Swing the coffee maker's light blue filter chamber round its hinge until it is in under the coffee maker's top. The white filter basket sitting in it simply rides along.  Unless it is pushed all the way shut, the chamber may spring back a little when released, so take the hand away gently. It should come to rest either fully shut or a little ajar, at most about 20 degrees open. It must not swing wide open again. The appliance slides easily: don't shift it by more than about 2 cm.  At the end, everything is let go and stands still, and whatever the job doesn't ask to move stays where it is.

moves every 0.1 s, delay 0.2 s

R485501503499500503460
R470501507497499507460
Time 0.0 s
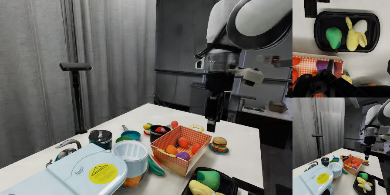C516 R559554359502600495446497416087e638444287

R463502509496499508460
R466502510496499507460
R465500508497499508460
R465500507497500508460
R466502508496500508460
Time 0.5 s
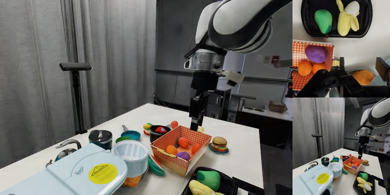C516 R543554363490599489448486416046e630444293

R465501509496499508463
R465500509497499508472
R465501509497499507482
R465501508496499508492
R466501509496499508500
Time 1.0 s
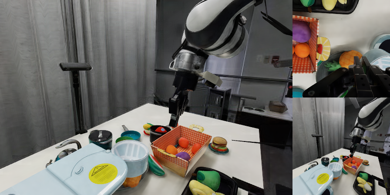C516 R526555367477596484452474416000e620446300

R466501509497499508500
R465500508497499508500
R467500507497499507500
R479501505498500504500
R485500504498500504500
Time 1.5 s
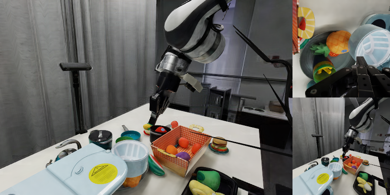C516 R508556371464591478457463417000e610450306

R485498503498500504500
R483499505498499504500
R485501504499499503500
R489500502499500503500
R492499502
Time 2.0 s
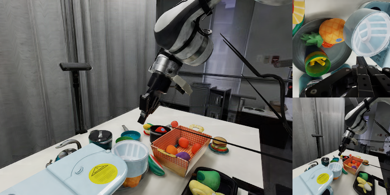C516 R501556373459588475460458418000e605453310

R492500502499500502500
R491500503
R492500502499499502500
R492499502
R495499500
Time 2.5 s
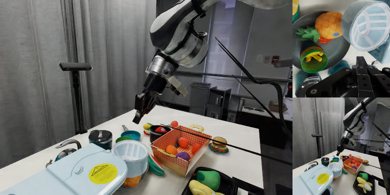C516 R497556374457586474461456419000e603454311

hold
hold
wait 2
R496513503
R492527507
R492526507
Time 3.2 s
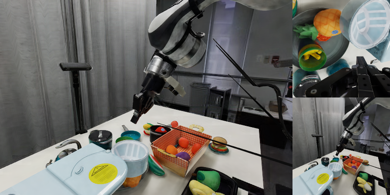C516 R496557374456586473462456419000e600456313

R491524506
R491523503
R494521503
R495524500
R496519494
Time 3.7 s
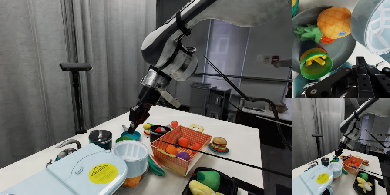C516 R492572376457586473462456419000e595460316

R502519488
R507516486501500501500
R513503484503498503500
R518499483504497503500
R521501477505496503500
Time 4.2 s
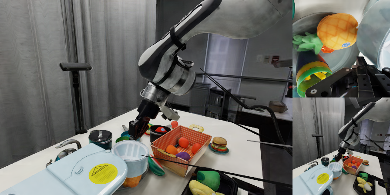C516 R494579371456586474464456418000e594460316

R520503473506495504500
R517502468507495505500
R514501466507495505500
R507501480504498503500
R504501480505497503500
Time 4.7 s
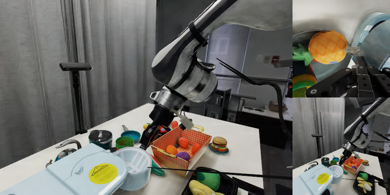C516 R503579357452585478475463411000e602454309

R504502475507494504500
R504502476505497503500
R500501476505497503500
R493501476506494505500
R496502479505496504500
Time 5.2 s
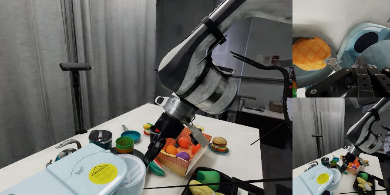C516 R504579346448584482483469406000e606450303

R495501479505498502500
R494500483504497503500
R494501484503498502500
R495502487
R492500489501499500500
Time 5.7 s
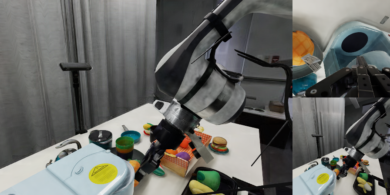C516 R501580335445582485490476403000e605450300

R492500489
R492500491
R494500494
R494500495
R495501497
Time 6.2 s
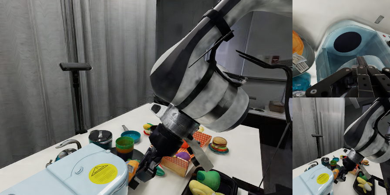C516 R498580330445582485492477403000e604450299

R495501497
R495501497
R494501495
R494500496
R494499498
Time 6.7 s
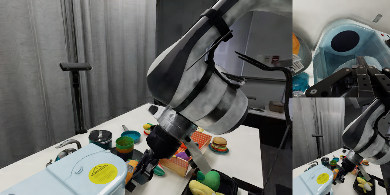C516 R497580328445582485491477403000e604450298

R495498499
R495498499
R495498499
R495498499
R495498499
R495498499
R495498499
R495498499
R495498499
R495498499
R495498499
R501498500
R508499500
R518494500500500500540
R525490501500500500540
R526476500500499500540
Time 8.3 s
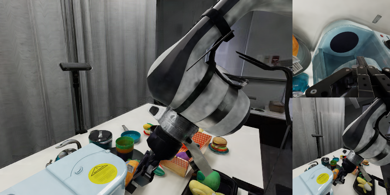C516 R500580328445582486491477403003e607449297

R525468500500499500540
R521463500500500499540
R517464500500500499540
R508481500499500499540
R503496500499500499540
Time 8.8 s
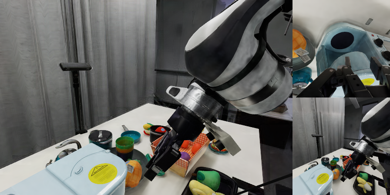C516 R510564328445582486492478403048e622445290

R501505501500500499531
R499502501501500500522
R499498500501500500513
hold
hold
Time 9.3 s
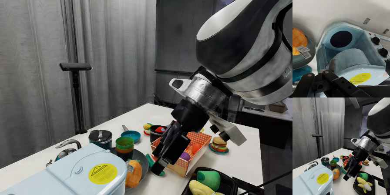C516 R511563328445582485491477403088e626444288

hold
hold
hold
hold
hold
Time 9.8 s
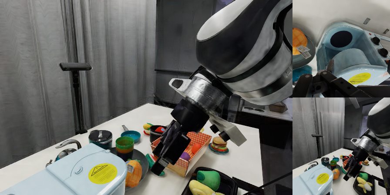C516 R511563328446583486491477403087e626444288

hold
hold
hold
hold
hold
